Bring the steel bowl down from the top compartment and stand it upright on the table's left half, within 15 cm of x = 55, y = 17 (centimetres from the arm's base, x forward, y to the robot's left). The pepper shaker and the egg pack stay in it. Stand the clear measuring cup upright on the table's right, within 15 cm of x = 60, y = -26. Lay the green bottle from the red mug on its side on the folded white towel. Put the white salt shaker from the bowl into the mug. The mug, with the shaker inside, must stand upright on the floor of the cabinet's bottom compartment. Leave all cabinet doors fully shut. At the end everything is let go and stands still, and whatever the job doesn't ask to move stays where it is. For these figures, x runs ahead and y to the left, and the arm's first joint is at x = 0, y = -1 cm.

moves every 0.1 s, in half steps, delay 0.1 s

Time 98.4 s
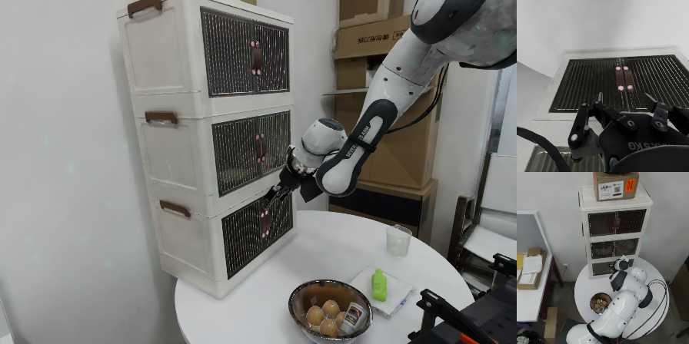C516 R508592469454580539436500423086e597475386

R597446425
R593448423
R554472455
R517490486
R493504504
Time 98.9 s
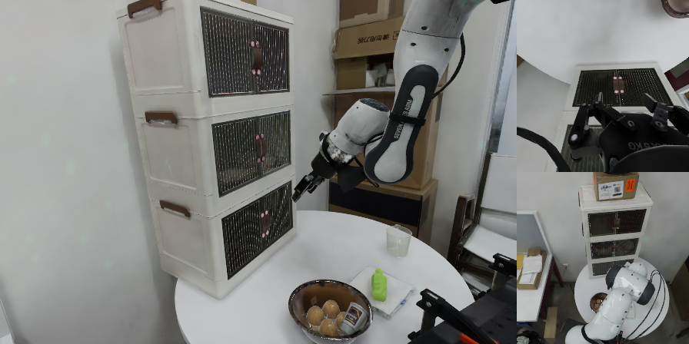C516 R528581454454580539436500423086e598454377

R497504500
R504500499
hold
hold
hold
hold
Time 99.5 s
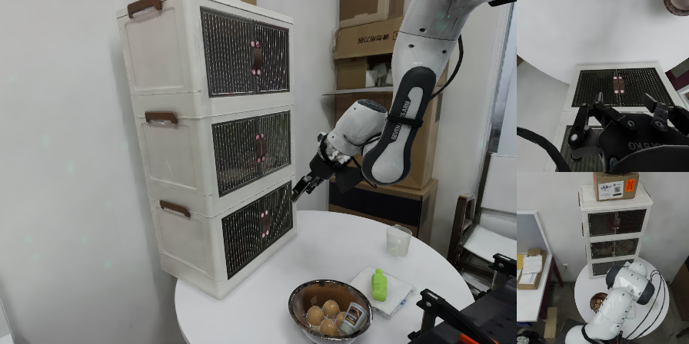C516 R527581455454580539436500423086e597454378

hold
hold
hold
hold
hold
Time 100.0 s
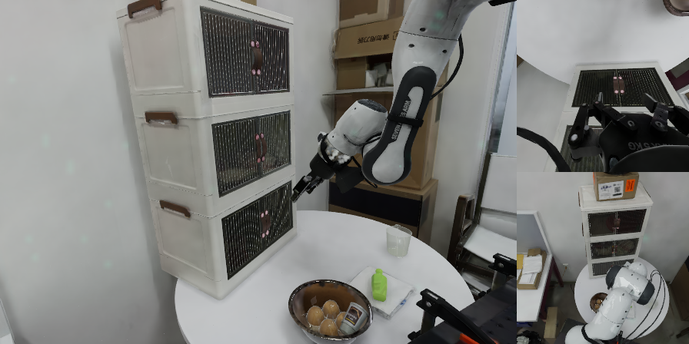C516 R527581455454580539436500424086e597454378

hold
hold
hold
hold
hold
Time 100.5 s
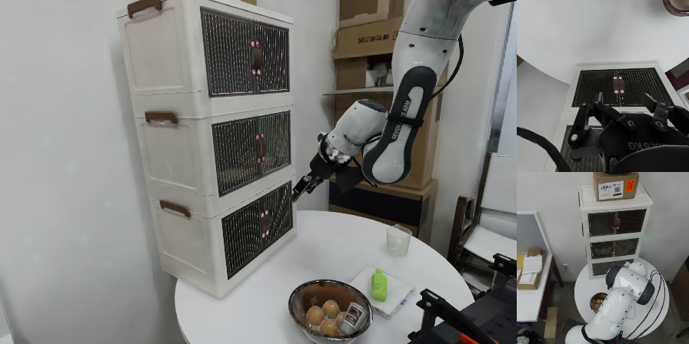C516 R527581455454580539436500423086e597454378

hold
hold
hold
hold
hold
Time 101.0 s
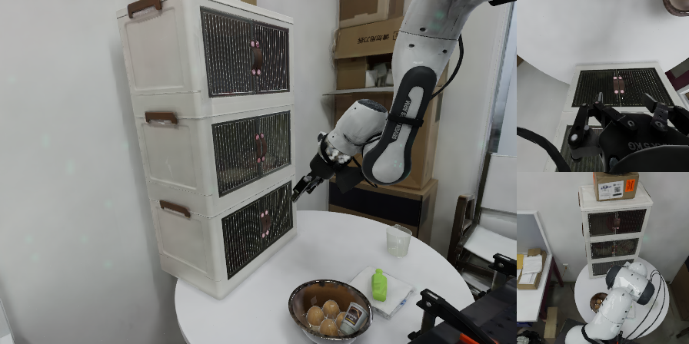C516 R527581455454580539436500423086e597454378

done
